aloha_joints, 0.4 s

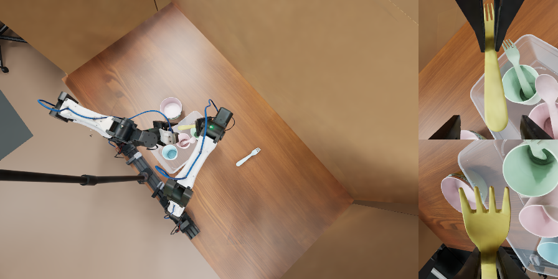R joints 22 111 109 -78 -34 51, 336 -18 221, -7 58 -81, -49 -73 -47, 12. L joints -61 67 55 -32 -39 8, 249 29 244, 82 -18 -55, -49 -71 -50, 44. Camera 204 -263 1168, 14 17 -98, 77 -64 0
[-1.056, 1.164, 0.964, -0.557, -0.674, 0.135, 0.46, 0.380, 1.929, 1.901, -1.364, -0.587, 0.888, 0.13]

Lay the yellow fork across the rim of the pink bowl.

[-1.052, 1.167, 0.960, -0.552, -0.671, 0.130, 0.47, 0.381, 1.921, 1.900, -1.357, -0.590, 0.882, 0.00]
